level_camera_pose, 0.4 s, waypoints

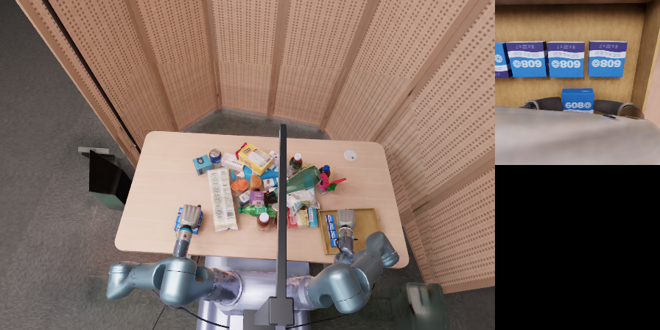R 470 1288 428, -1 100 -1, -4 1 100, 32, tips -26 95 111, -45 125 133, -46 75 91, -54 66 72, -70 68 55. L -237 1227 431, 9 98 18, 15 -19 97, 51, tips -3 88 124, 12 133 140, 18 75 88, 38 80 89, 57 85 83. Camera 1308, 0 86 51, 100 -1 0
R617822357499600499496501600032t500500500i500500500m500500500r500500500l500500500 L441807358509598518515481597051t500500500i500500500m500500500r500500500l500500500

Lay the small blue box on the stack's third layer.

R608788360457590512488481597011 L457770371545589496502504600058t500501499i500499500
